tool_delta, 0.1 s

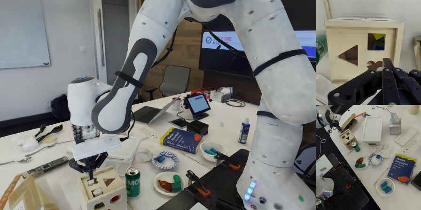R -220 462 518, -1 100 -1, -82 -2 -57, 0. Camera 653, 1 34 94, 100 -3 0

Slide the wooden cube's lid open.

R495502507502500503500
